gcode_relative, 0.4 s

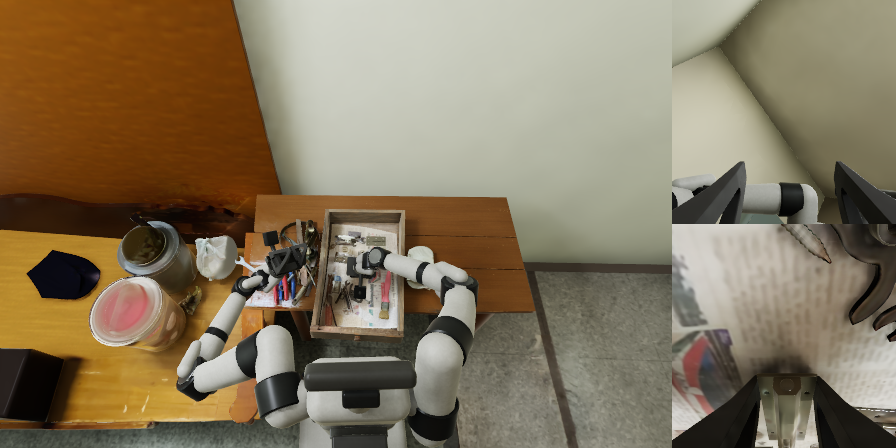R 465 -46 21, 24 -3 -97, 11 99 0, 32. L 379 148 373, 7 -54 84, -49 72 50, 53. Camera -106 23 1278, 53 1 -85, -2 -100 -3

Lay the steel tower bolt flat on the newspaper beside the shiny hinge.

T1 G91 G1 X-1.1 Y-0.1 Z-0.2 A-0.2 B0.2 C0.0 S45.9
T2 G91 G1 X-0.5 Y-1.1 Z-1.5 A-0.1 B-0.1 C-0.1 S54.8
